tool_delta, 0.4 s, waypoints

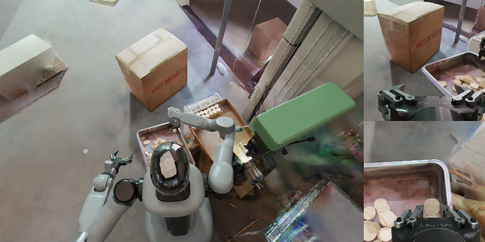R -69 1410 657, -3 100 9, 96 0 29, 33. L -388 1260 424, 16 58 80, 98 0 -19, 101. Camera 2044, -1 89 46, 100 1 0

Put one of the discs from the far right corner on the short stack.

R501597410504498477494
